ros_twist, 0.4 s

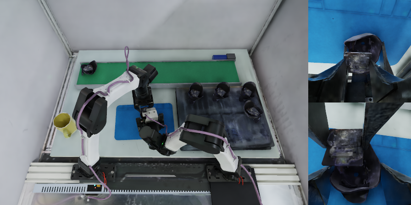R 269 60 31, 95 20 -24, 21 -98 2, 76. L 288 78 90, 7 -3 -100, 16 -99 4, 39. Camera -173 9 950, 50 2 -86, 1 -100 -2

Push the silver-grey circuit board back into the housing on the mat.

right_twist: {linear: {x: 0.000, y: 0.000, z: 0.000}, angular: {x: 0.00, y: 0.00, z: 0.00}}
right_gripper: {position: 0.062}
left_twist: {linear: {x: -0.005, y: -0.005, z: -0.032}, angular: {x: -0.01, y: 0.01, z: 0.00}}
left_gripper: {position: 0.028}
